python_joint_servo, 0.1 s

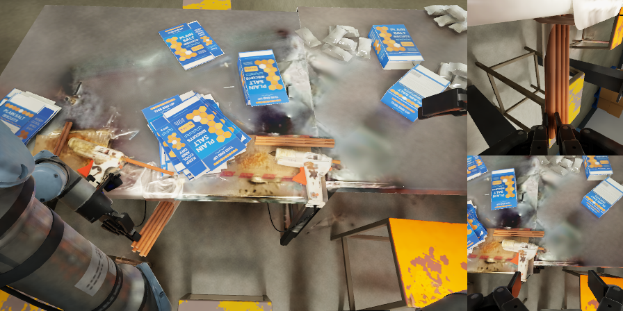R joints -71 -54 -113 -78 82 16, 371 -362 405, 45 0 -89, 0 -100 -1, 87. L joints -51 -107 -133 -77 77 60, 269 277 -19, -42 -63 -65, -8 -69 72, 11. Camera 77 10 770, 50 -2 -86, -1 -100 1
right.servo_j([-1.247, -0.936, -1.968, -1.362, 1.429, 0.288])
right.gripper.move(0.087)
left.servo_j([-0.889, -1.868, -2.330, -1.350, 1.348, 1.049])
left.gripper.move(0.011)

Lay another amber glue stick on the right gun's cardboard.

left.servo_j([-0.878, -1.861, -2.329, -1.367, 1.364, 1.060])
left.gripper.move(0.000)
